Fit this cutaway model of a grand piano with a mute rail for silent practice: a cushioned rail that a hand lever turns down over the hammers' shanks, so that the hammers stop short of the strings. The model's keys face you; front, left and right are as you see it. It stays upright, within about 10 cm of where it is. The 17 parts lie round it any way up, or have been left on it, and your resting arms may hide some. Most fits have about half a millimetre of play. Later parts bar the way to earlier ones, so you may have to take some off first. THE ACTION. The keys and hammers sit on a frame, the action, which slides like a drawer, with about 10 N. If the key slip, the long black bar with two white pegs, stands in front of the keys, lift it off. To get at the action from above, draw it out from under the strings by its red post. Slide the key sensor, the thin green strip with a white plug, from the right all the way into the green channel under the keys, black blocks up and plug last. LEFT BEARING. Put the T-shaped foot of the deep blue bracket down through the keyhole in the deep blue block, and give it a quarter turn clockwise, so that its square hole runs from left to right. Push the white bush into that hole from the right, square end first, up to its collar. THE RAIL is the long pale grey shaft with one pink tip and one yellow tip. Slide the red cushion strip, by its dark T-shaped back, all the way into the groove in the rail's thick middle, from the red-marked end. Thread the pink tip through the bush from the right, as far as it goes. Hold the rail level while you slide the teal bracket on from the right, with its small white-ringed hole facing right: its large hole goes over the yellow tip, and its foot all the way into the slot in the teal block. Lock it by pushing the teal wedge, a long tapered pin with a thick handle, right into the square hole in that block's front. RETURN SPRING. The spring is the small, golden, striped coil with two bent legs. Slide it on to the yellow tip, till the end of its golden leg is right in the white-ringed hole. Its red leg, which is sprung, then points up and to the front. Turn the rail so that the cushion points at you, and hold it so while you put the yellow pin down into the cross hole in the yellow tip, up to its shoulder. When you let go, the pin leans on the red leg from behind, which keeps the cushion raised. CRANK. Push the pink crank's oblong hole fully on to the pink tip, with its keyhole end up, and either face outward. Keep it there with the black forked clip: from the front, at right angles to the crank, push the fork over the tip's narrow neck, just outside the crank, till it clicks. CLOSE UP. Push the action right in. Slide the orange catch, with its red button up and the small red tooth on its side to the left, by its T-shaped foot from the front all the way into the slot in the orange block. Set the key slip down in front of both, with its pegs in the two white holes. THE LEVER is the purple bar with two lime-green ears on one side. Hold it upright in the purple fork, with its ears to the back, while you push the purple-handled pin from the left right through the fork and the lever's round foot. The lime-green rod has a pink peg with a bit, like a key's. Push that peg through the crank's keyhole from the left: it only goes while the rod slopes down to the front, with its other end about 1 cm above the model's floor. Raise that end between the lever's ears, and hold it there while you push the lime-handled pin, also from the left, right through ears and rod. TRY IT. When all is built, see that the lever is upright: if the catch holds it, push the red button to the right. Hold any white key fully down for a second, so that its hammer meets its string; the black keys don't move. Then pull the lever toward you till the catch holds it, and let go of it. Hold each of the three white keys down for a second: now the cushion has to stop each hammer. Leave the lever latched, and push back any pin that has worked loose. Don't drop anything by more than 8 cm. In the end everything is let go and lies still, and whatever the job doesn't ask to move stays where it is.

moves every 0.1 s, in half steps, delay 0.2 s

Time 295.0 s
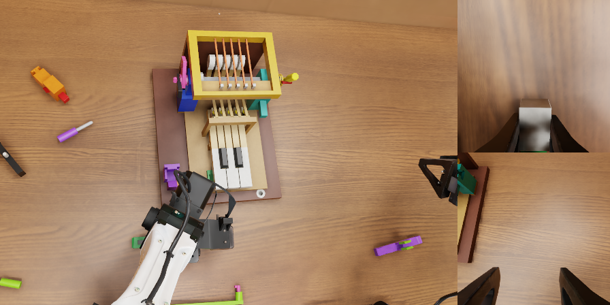C569 R633656297475577558597516520050 L529715265523597499506497400022

hold
hold
hold
R466520515492484499506 L500498500502498500533
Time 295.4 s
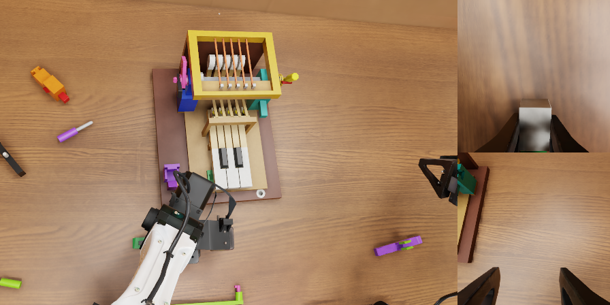C569 R633656297475577558597516520050 L529715264524597499506497400022

R432542531486470499506 L500498500502498500533
R400548536487458493500 L500498502500498500524
R390538533491454487500 L500498502
R385532518493454485500 L498452518506496497500
R386532512494454483500 L494406534513496495500
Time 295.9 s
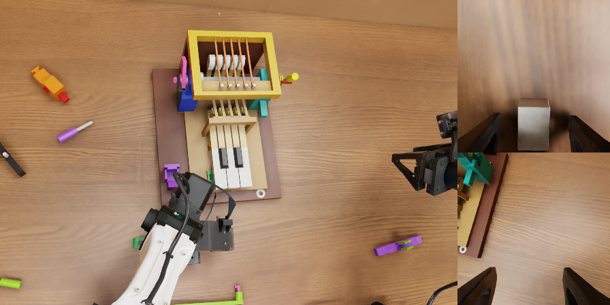C569 R618662302465581547591517538055 L529715264524597499506497400054

R387532506498454484500 L487388565512474499500
R387530502500454482500 L480396594510456503500
R388532492500454482500 L466416599505434509500
R387536486498454482500 L455428600503420512500
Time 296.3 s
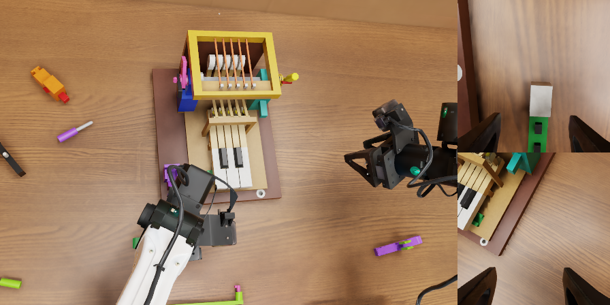C569 R599668302459585534580515559055 L528703268525597502511499401054

R389536480500454482500 L445444601503412512500
R390534474502454482500 L439456604503406512500
R393534465504456482500 L431470603505402511500
R395534461504456484500 L427476603507402511500
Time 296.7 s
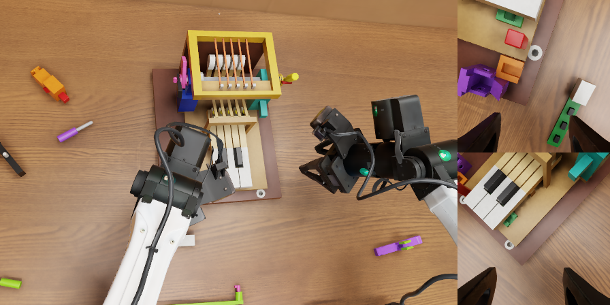C569 R576676297459589518559512580055 L521690284517598513551502414054

R398534453506456485500 L421484602509400509500
R401536447506456483500 L419490602511400507500
R406536438506456483500 L413498602514400505500
R408538436508456485500 L407500599517400506500
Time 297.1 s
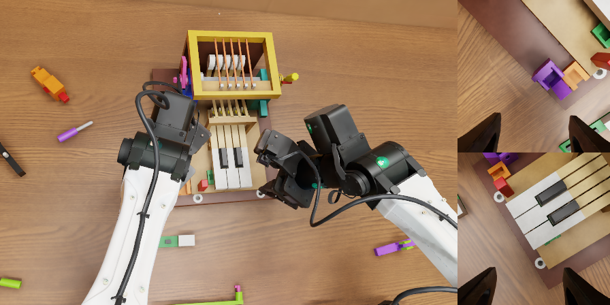C569 R560681289461592508540509591055 L512688297508598520581506442054

R415540431510456485500 L402500594520402504500
R417542427510456485500 L400498590520402504500
R427548428509460487500 L395500586522402502500
R433552433509462489500 L391500583524402502500
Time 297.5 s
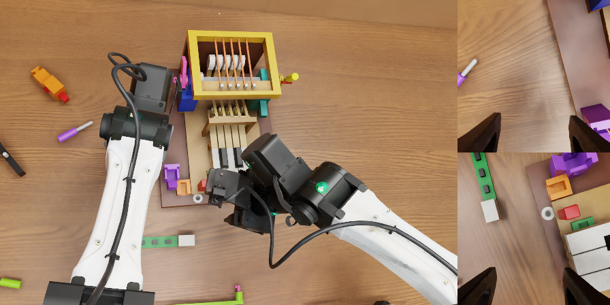C569 R542689274469595499513505599055 L499689313494595529599509492054

R454556455509474491500 L385504577526402503500
R472562475507484491500 L382504574528402503500
R493558491505494492500 L378514568530406501500
R505558492501498490500 L375522565530408501500
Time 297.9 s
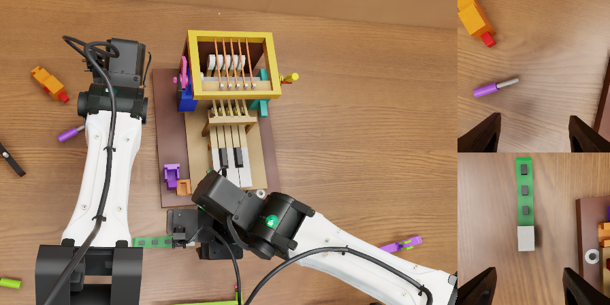C569 R532696265470595497497502600055 L486690324481592534594507533054

R511542491499498490500 L396536550520432502500
R511528491499498492500 L422544538512454503500
R513520491501498492500 L447540527506474505500
R513518491501498494500 L459532524503484506500
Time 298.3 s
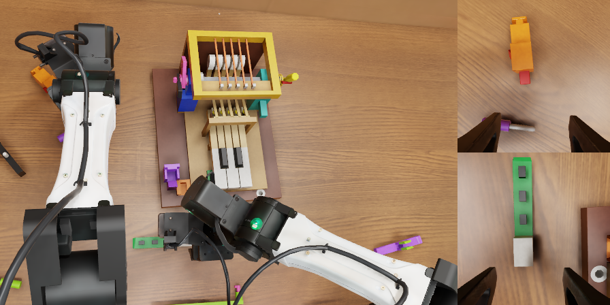C569 R530701266471596498496501600055 L470695333469588535574499567054

R513518491501498494500 L468516519503488508500
R513518491499498494500 L472506515503492508500
R509512493 L475500511503492508500
R504510496 L477500510501492506500
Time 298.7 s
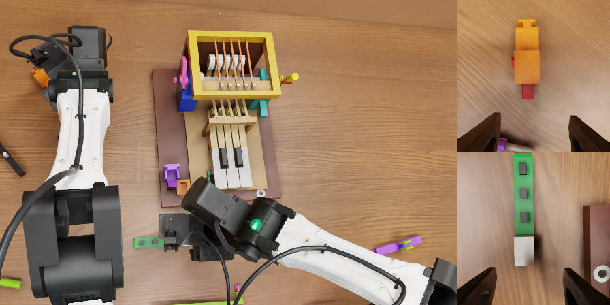C569 R531703265472596498496501600055 L467700335468588535570497571054

R504508496 L477502506499492506500
R504506498 L477502508499492506500
L479502504499494506500
L486502501500496504500
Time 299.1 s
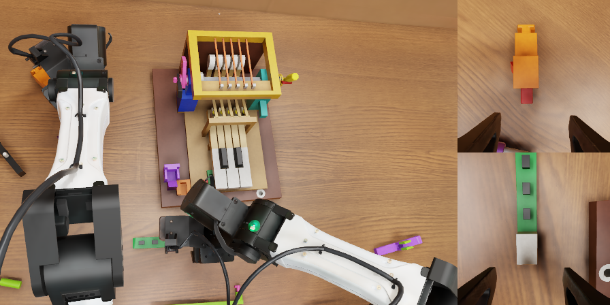C569 R531704265474596498496501600055 L466700337466587535569498572054

L494500499
hold
hold
hold
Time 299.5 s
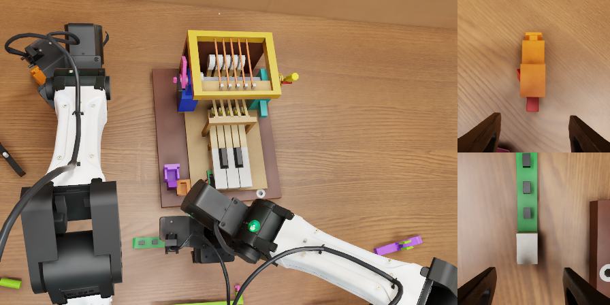C569 R531704265474596498495501600055 L464700337464587535568499573054

hold
R496510500
R494522499
R492530497
R492532495
R490530497500502502500
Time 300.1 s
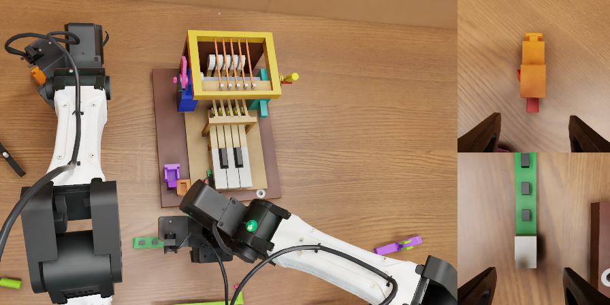C569 R531707265474596498495501600055 L464700337464587535568499573054

R490530497
R492530497
R490530495
R492518497
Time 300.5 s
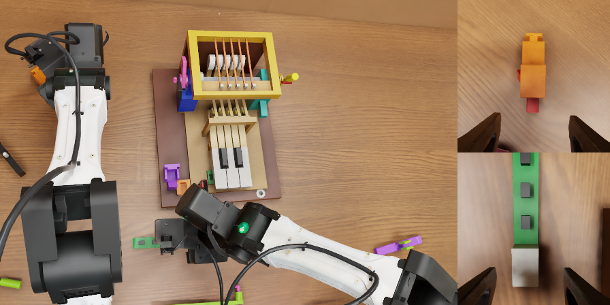C569 R529712264473596498494501600055 L464700337464587535568499573054

R496508498
hold
hold
R496498502
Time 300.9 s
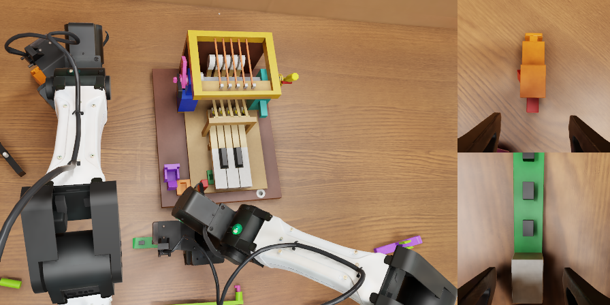C569 R529715264473596497494501600055 L464700337464587535568499573054

R496498502
R496498500
hold
R498498500502502502460
R500498502502500502460
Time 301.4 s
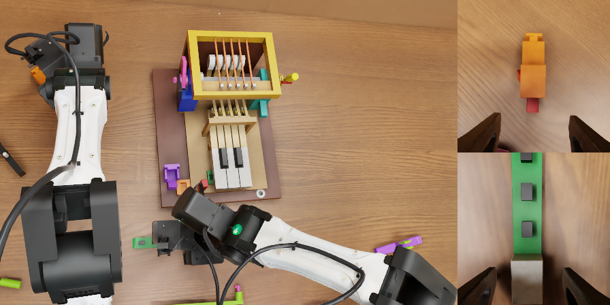C569 R529715264473596498495501600055 L464700337464587535568499573054

R502498500500500500465
R502498500500500500478
R502498500500500500478
R502498500500500500479
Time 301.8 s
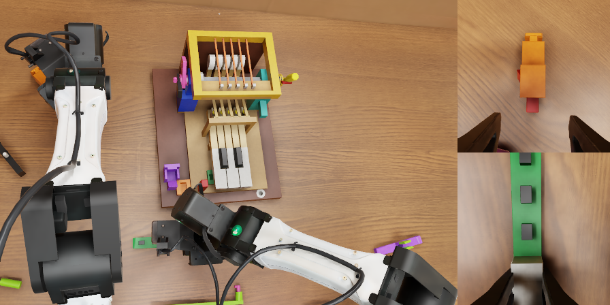C569 R528715264472596498496501600022 L464700337464587535568499573054

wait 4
R501454512504500504490
R501410524505500507490
R523388551507498509490
R534378582513498513490
R559392587511496511490
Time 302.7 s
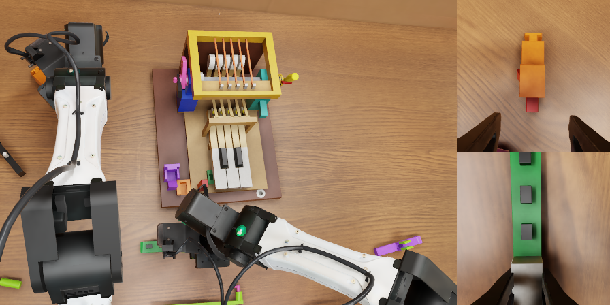C569 R533711263477597496496504600022 L464700337464587535568499573054

R575410572507490507490
R581420557505486507490
R581418551505486509490
R584410545507484513490
